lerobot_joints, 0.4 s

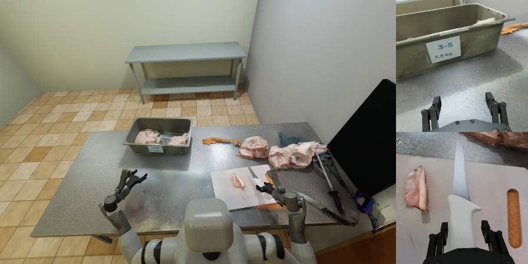R joints -29 40 44 -131 30 68 36, 365 -368 102, 70 20 -68, 27 -96 -1, 54. L joints 0 28 -42 -104 -6 40 -66, 471 423 146, 88 -38 -29, -40 -92 -1, 72. Camera -113 27 1123, 69 0 -72, -4 -100 -3
{"right_j1.pos": -29.3, "right_j2.pos": 39.5, "right_j3.pos": 43.6, "right_j4.pos": -130.8, "right_j5.pos": 29.9, "right_j6.pos": 68.3, "right_j7.pos": 36.4, "right_grip.pos": 74, "left_j1.pos": -0.3, "left_j2.pos": 27.9, "left_j3.pos": -42.1, "left_j4.pos": -103.9, "left_j5.pos": -5.6, "left_j6.pos": 39.5, "left_j7.pos": -66.2, "left_grip.pos": 100}

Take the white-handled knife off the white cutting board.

{"right_j1.pos": -18.6, "right_j2.pos": 49.3, "right_j3.pos": 25.4, "right_j4.pos": -133.0, "right_j5.pos": 39.6, "right_j6.pos": 67.9, "right_j7.pos": 28.3, "right_grip.pos": 17, "left_j1.pos": -0.3, "left_j2.pos": 27.9, "left_j3.pos": -42.1, "left_j4.pos": -103.9, "left_j5.pos": -5.6, "left_j6.pos": 39.5, "left_j7.pos": -66.2, "left_grip.pos": 100}
